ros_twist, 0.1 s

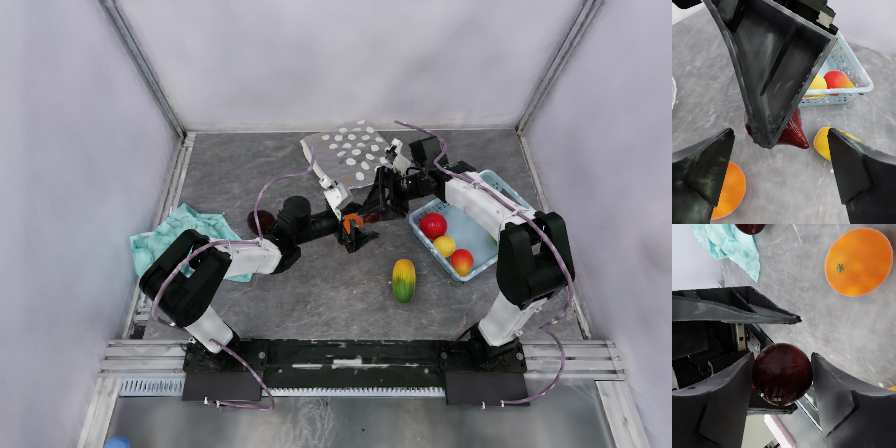R 312 -44 180, 13 80 -59, 13 -60 -79, 49. L 292 -34 174, 37 -92 -8, -92 -38 13, 89. Camera -165 16 950, 50 2 -87, 0 -100 -3

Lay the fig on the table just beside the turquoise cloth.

right_twist: {linear: {x: 0.000, y: 0.000, z: 0.000}, angular: {x: 0.00, y: 0.00, z: 0.00}}
right_gripper: {position: 0.043}
left_twist: {linear: {x: 0.010, y: -0.026, z: 0.000}, angular: {x: 0.00, y: 0.00, z: 0.00}}
left_gripper: {position: 0.089}
